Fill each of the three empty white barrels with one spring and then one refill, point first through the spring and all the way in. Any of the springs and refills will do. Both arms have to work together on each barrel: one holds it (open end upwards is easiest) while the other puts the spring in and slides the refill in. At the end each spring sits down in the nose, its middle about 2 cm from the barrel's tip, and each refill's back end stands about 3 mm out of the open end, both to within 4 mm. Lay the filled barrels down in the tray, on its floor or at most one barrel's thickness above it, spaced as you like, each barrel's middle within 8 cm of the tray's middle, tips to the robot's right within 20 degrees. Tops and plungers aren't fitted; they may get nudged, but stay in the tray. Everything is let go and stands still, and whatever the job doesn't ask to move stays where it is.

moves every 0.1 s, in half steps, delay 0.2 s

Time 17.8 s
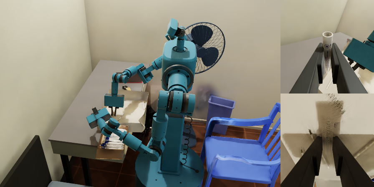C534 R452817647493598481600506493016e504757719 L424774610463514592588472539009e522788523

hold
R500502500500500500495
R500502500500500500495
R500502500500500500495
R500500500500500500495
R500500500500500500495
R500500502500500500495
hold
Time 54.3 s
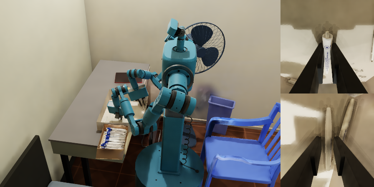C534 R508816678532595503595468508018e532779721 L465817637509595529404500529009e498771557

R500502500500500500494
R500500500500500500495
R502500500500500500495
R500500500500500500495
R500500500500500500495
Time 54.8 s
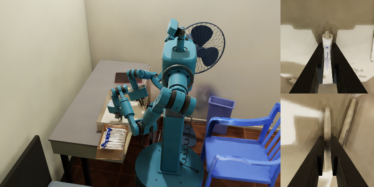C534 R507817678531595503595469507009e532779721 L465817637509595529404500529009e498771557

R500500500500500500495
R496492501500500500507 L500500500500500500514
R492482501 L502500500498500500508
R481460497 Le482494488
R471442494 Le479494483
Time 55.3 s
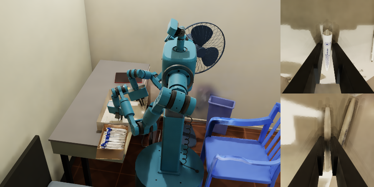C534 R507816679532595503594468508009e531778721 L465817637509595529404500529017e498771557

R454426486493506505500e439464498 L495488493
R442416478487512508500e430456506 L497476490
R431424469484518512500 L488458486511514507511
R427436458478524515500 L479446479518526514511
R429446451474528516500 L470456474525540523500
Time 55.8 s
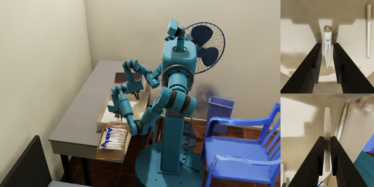C534 R496798675528596495596472503009e519771719 L465813636508595530405498532020e495770553

R428454448472530516500e478482513 L467464478536552529500e467506396
R430462447472528516500e486488518 L464470473535550531500
R429468453474528518500 L463472469533550534500
R430474449475526520500 L466472471532548538500
R430478447473526520500 L466470471530546542500
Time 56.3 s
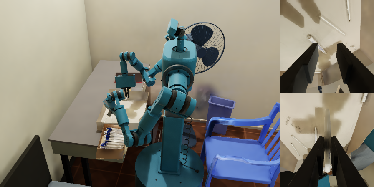C534 R476785661508593465597485482009e513767719 L456801630503583555432461563028e489772532

R428484446471526520500 L466468471529542548500
R430488445473524520500e528522498 L466470471527536551500e516504425
R432496447475522522500e534524499 L468472472526532553500e525508432
R430500447473522524500 L468470474526526557500
R430510447473520522500 L470472474521522560500
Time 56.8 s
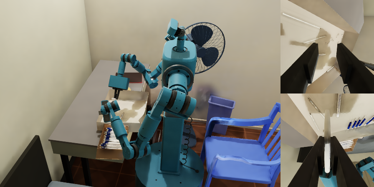C534 R456780646477579443592498460009e519772717 L444791623495563577491423563028e490772509

R432514445473518522500 L468472474517520562500
R432520445473518524500e550526483 L468470474513516565500
R432526445473516524500e544522484 L470472474511510565500
R440526450477512521500 L472472476509508565500
R449522451478512519500 L473472478507504566500
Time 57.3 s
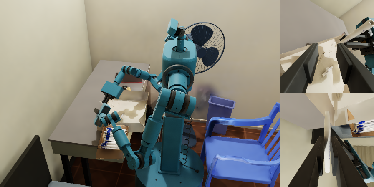C534 R435782631449552432582506443009e532779711 L433782616477539589554429545028e496773493

R469508452486508512500 L477478481506502556500e513494466
R489500453493504505500e500498484 L482480484505502548500
R500488454495504505500e493496493 L488488490504502530500
R508484456 L495496495502502516500
R509488466
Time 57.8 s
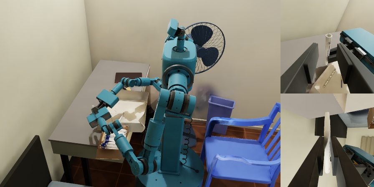C534 R425784617437535430576507435009e537781704 L425774610463516591586469540028e501772483

R509488475 L506502503
R504494487e491496509 L506500503501502494500
R499498496e488498518 L505500503501502494500
L505500503
L506500503
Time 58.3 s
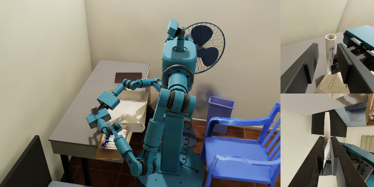C534 R427782611437534430576507435009e536780701 L424774610462514592588475540028e500770481

hold
hold
hold
hold
hold
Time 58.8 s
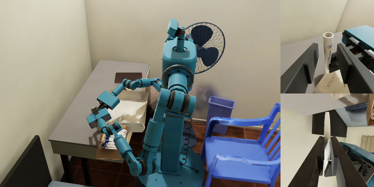C534 R427782611437534430576507435009e536780702 L424774610463514592588473539028e499769481

L500500500502500500472
L500500500500500500472
L500500500500500500484
L500500500502500500491
L498500498500500500491
L500500500500500500491
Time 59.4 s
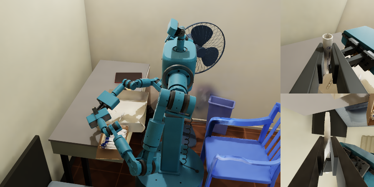C534 R427782611437534430576508435009e536780702 L424774610463514592588473539009e499769480

hold
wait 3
R500500500500500500514
R500500500500500500510
hold
hold
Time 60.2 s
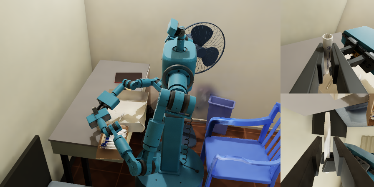C534 R427782611437534430576508435019e536780702 L424774610463514592588473539009e499769480

hold
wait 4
R510494511
R519486520e498502541
R531478536510504503495e508506539
R541476551523508505495
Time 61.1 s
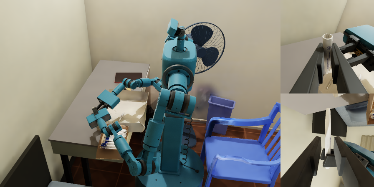C534 R428780612437533430576507435020e537781702 L424774610463514592588473539009e499769480

R534490542537518507500
R525510533554524509500
R526514527559518506500e474484473
R527516533563512505500e449476493
R525520537562490495500
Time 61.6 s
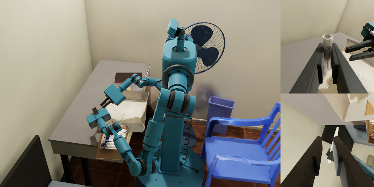C534 R436780624426551456565535433016e539781702 L424774610463514592588473539009e499769480

R528526539558474482500
R521522537547464475500e406448537
R521526533540456468500e404440548
R514526542538452468500
R516530542536452469500
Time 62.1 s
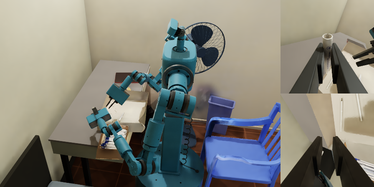C534 R445787634442578476581552473016e520771705 L424774610463514592588473539009e499769480

R521538548532452469500
R523544549530448470500e448448536
R526554553530446470500e456452534
R524558559528446472500
R521560552523452477500
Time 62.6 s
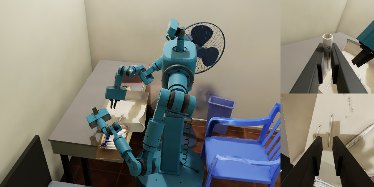C534 R452799646480597486592524532016e504758713 L424774610463514592588473539009e499769480

R518562544519460479500
R512548525510480488500
R503534508
R500518500
R500506500
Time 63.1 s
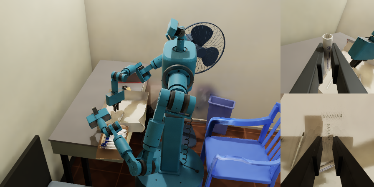C534 R456814657500600500577500564016e500753716 L424774610463514592588473539009e499769480

hold
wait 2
R500502502502498500500
R500504502502496500500
hold
R500502500
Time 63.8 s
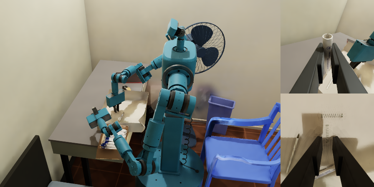C534 R457816657500600500576500564016e501754716 L424774610463514592588473539009e499769480

R500504502500496500500
R500504502
R500504500
R498504502500496500500
hold
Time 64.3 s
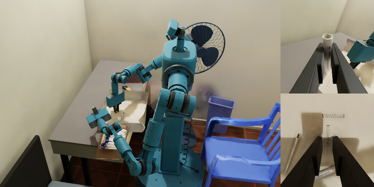C534 R457816657500600500575500566016e501754716 L424774610463514592588473539009e499769480

R500502502
R500504502
R500504500
R500504500
R500506500
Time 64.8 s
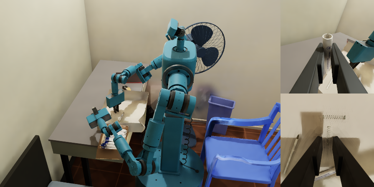C534 R456817657500600500574500567016e501754716 L424774610463514592588473539009e499769480

R500506500
R500504500
R500500500
hold
R500500500
R502498500
hold
R500500502500500500495
R500500500500500500495
R500500500500500500495
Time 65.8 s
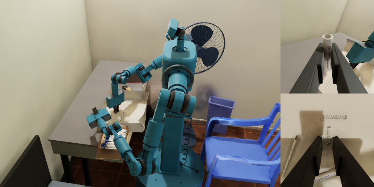C534 R456818657500600500574500567014e501754716 L424774610463514592588473539009e499769480

R500500500500500500495
R500500500500500500495
R500500500500500500495
hold
hold
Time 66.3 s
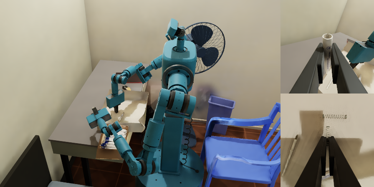C534 R456818657500600500574500567004e501754716 L424774610463514592588473539009e499769480

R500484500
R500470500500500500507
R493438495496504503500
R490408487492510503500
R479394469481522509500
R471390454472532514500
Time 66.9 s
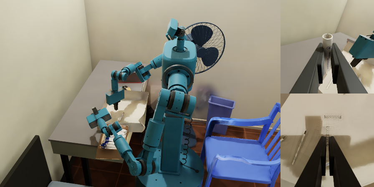C534 R456808657499600499576502565004e499752716 L424774610463514592588473539009e499769480

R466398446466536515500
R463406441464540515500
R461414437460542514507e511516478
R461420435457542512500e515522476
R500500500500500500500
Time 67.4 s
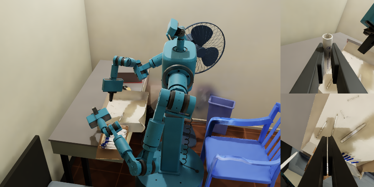C534 R447781644482595473591527532001e497749716 L424774610463514592588473539009e499769480

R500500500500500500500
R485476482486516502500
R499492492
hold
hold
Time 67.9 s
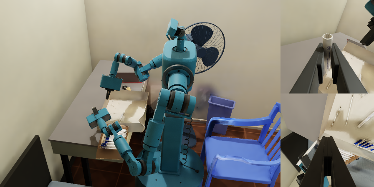C534 R443773638474589463593534515000e498751714 L424774610463514592588473539009e499769480

R503512504504494499514
R505522509508486499513
R512542516516474498505
R516562524523462495500
R519576532527454494500
R521586535531448494500
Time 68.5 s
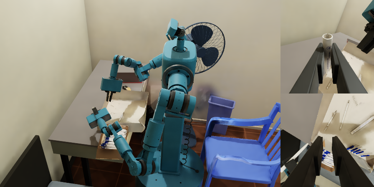C534 R446780640481593468589530533014e498750715 L424774610463514592588473539009e499769480

R523592537533444493500
R523590537533444493500
R519584532527456494500
R514578524522464497500
R510556513514480498500
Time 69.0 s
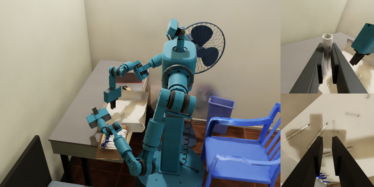C534 R452804650498600493561507579014e496748714 L424774610463514592588473539009e499769480

R505536503504496499500
R500518500
R500506502
hold
hold
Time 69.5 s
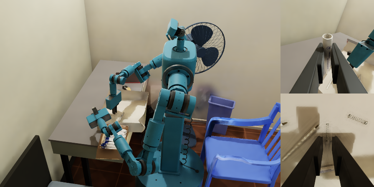C534 R454815652500600500550500586014e497749712 L424774610463514592588473539009e499769480

R500502500
R500504500
hold
R500504500
R500504500
R500504500
R500504500
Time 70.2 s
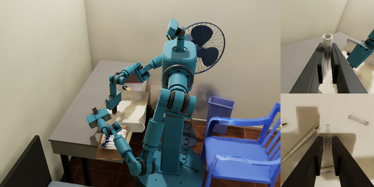C534 R453816652499600500550500586014e498750712 L424774610463514592588473539009e499769480

R500504500
hold
R502504500
R500504500
R500504500
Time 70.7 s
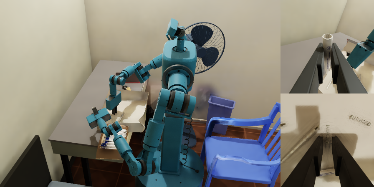C534 R453817652499600500550500586014e498750712 L424774610463514592588473539009e499769480

R500504500
R500504500
R500504500
R500504500
R500500500
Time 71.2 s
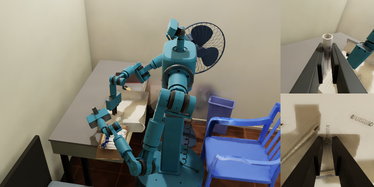C534 R453818652499600500550500586014e498750711 L424774610463514592588473539009e499769480

hold
R500500500
R502498500
hold
R500500500500500500495
R500500500500500500495
R500500500500500500495
R500500500500500500495
R500500500500500500495
hold
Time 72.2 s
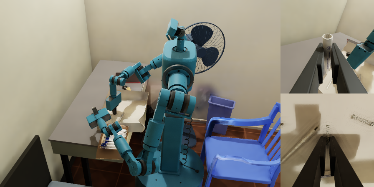C534 R453818652499600500550500587005e498750711 L424774610463514592588473539009e499769480

hold
R500486500
R500470500500500500507
R495438493496506503500
R492412487492512503500
R479404469483530508500
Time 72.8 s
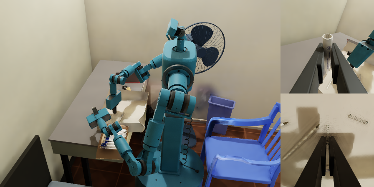C534 R454813652499600500551501586004e497749712 L424774610463514592588473539009e499769480

R471404452476548514500
R470416444470554514500
R465428440468556517500e513520480
R468438442466554517500e521530479
R470442444462554517500
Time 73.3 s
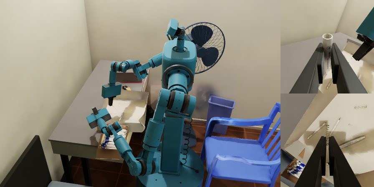C534 R447789642485597483579522557004e495747711 L424774610463514592588473539009e499769480

R473448449460552520500
R475452453461550522500
R475456455461550522500e535538491
R475460455459548522500e535534489
R475460453454542517500
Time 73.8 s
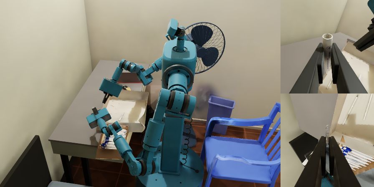C534 R438773627452581465587550497004e504757706 L424774610463514592588473539009e499769480

R473458449445538512500
R470458446437524501500
R470464448434510489500e516516512
R469466454438502487500e500506528
R468470462442496488500
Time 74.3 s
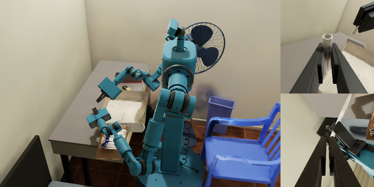C534 R429760612432553449572540444004e515767700 L424774610463514592588473539009e499769480

R474492471458498490500
R477514477477498493500e500500512
R488518488490498497500e489494524
R496518503
R501510504
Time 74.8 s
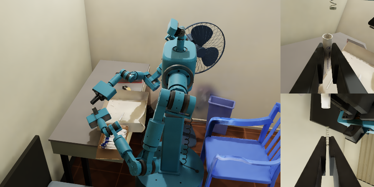C534 R422757603437534430576508435004e516768704 L424774610463514592588473539009e499769480

hold
hold
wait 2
R502504500
R504510499
R502506500
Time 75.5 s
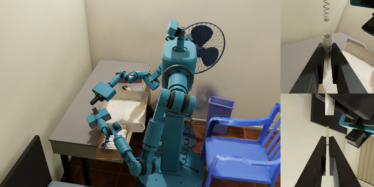C534 R422758603437533430576508435004e516768706 L424774610463514592588473539009e499769480

Re493494509
Re493494509
hold
hold
hold
